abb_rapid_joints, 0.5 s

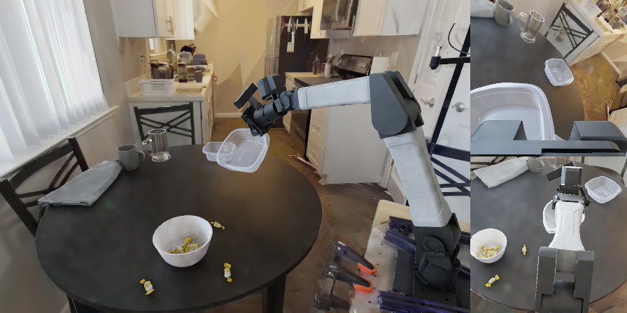R joints -14 120 105 -16 8 -30, 562 -186 268, 79 -35 -50, -7 -87 50, 16. Camera 134 573 560, 52 -75 -41, -83 -56 0
MoveAbsJ [-13.8,119.9,105.0,-15.5,8.4,-29.8], vmax, fine, tool0;
g_MoveTo 16.0;

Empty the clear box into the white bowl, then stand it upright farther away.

MoveAbsJ [-23.0,126.2,105.8,-11.9,-4.8,-22.4], vmax, fine, tool0;
g_MoveTo 11.9;
